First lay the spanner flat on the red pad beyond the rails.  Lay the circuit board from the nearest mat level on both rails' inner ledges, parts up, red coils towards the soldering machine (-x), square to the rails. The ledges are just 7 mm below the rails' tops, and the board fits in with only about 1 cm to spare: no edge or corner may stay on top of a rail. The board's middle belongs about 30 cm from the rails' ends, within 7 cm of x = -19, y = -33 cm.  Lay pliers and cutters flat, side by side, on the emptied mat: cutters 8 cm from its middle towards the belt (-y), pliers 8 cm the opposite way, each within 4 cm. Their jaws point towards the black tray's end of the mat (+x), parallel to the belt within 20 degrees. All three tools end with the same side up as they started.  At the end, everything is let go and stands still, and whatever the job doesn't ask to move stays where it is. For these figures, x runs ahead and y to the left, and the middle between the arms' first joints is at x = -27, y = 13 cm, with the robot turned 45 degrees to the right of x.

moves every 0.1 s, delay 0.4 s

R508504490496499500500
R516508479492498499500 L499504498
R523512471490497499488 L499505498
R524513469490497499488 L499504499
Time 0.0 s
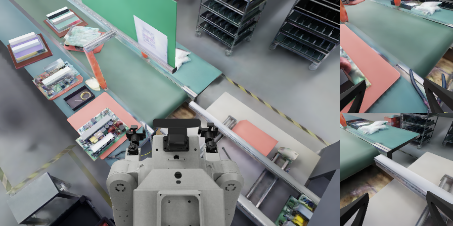C560 R570817410502534594600501497089e561807250 L443823405498539592600498503089e452806247

R522514469489497499495 L499503499
R514509479492498499500 L499503499
R515509479493498499493 L499502499
R518511475491497500493
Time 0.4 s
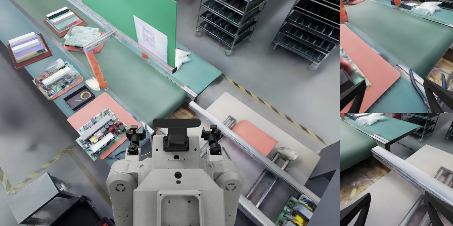C560 R576820403500543590600500499080e565805246 L443823405498539592600498503089e452806247

R523514470489497499500
R518511477492498498500
R514511479493497499494
R515513475491496500494
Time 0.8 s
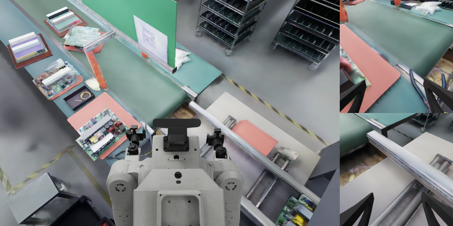C560 R582824394498553585600500502072e571801240 L443823405498539592600498503089e452806247

R523515471489497499500
R519511477492498499500
R513511480493498500495
R512512480493498500495
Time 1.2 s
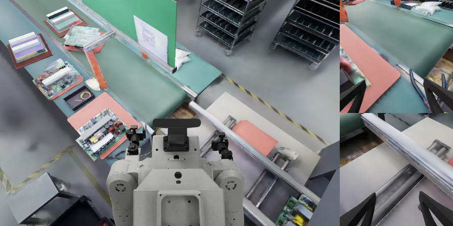C560 R589829384495562578600500506065e578797234 L443823405498539592600498503089e452806247

R514511480493498500500
R514510482493498499500
R510508486494498500500
R507505491496499500500
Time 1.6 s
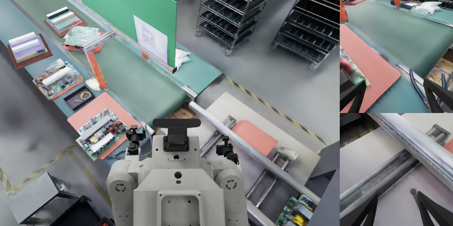C560 R595833376494569572600500509060e585792230 L443823405498539592600498503089e452806247

R507504492
R505504492498499500500
R506504492497499500500
R506504493497499499500e498500499
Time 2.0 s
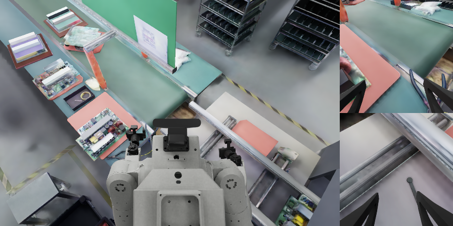C560 R600836371492575566599500511058e589788227 L443823405498539592600498503089e452806247

R506503494e496501499
R506504493497500500500
R504503495
R503500497
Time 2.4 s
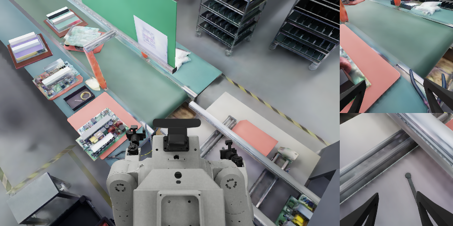C560 R601838368492577564599500512058e590787226 L443823405498539592600498503089e452806247

R502500499
R501500498
R501499499
R501500498
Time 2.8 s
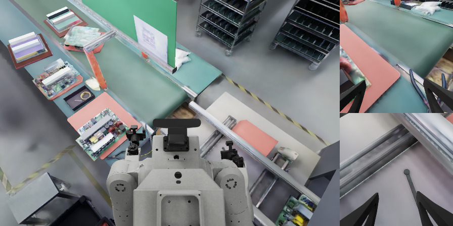C560 R603839367492578562599500513058e590787226 L443823405498539592600498503089e452806247

hold
hold
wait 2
R505504501500497500494
R509509501499493500494
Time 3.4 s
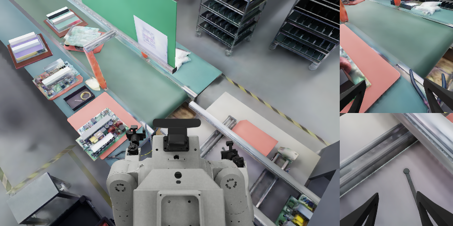C560 R603839366492578562599500513058e591787226 L443823405498539592600498503089e452806247

R518516501498490498492
R520518502498488498495e532493510
R517514502498490498500e522497510
R515511502499493498495
R510509503500494499495
R509508503500494499500
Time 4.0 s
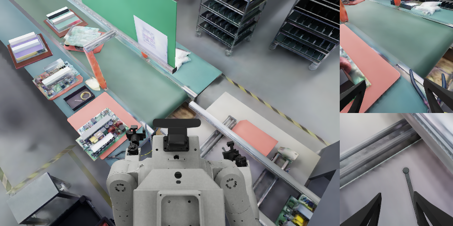C560 R606844366485579559597501524048e598785228 L443823405498539592600498503089e452806247

R508507503499495499500
R507507502499495499500e500506507
R504504502500496499500e493509505
R504504503501498500500
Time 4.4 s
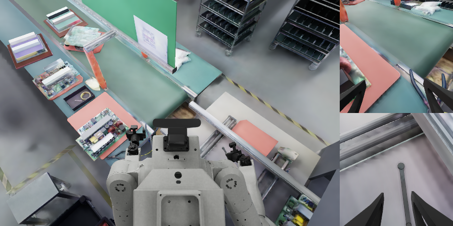C560 R612848366480580556594501533042e606783231 L443823405498539592600498503089e452806247

R504505502500498500500
R506506502500497499500
R503503502e496506504
R501501502e493507503
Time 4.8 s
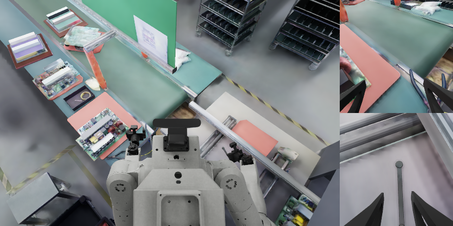C560 R614850367477581553592500540042e608784233 L443823405498539592600498503089e452806247

R499500502
hold
hold
hold
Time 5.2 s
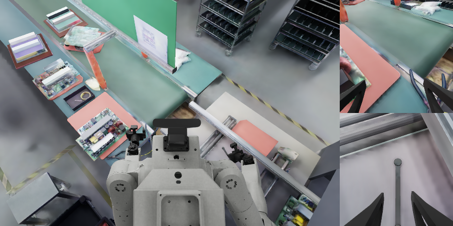C560 R615852367476582552590500543042e609784234 L443823405498539592600498503089e452806247

R501512503
R500521504
R500524503
R501512502
R502509502e490510505
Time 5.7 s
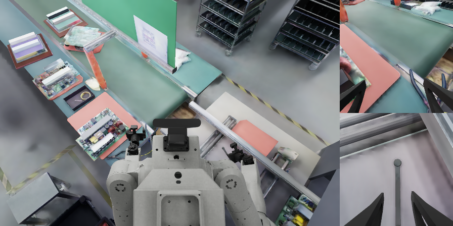C560 R615853367476581553591500542042e607785234 L443823405498539592600498503089e452806247

R501511501e488511505
R499512502
R500510500
R500508499
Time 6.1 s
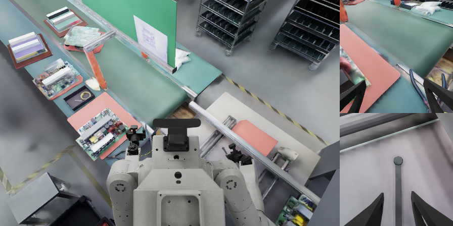C560 R615860368475582552590500543042e606788237 L443823405498539592600498503089e452806247

R500506501
R499507501e492507504
R500507500e491508504
R499507500
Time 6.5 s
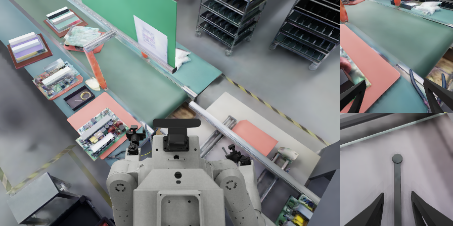C560 R615863368475581553591500542042e603790238 L443823405498539592600498503089e452806247

R500505500499500501460
R500504500499500500460
R503504501500501498474
R505504499499501498491
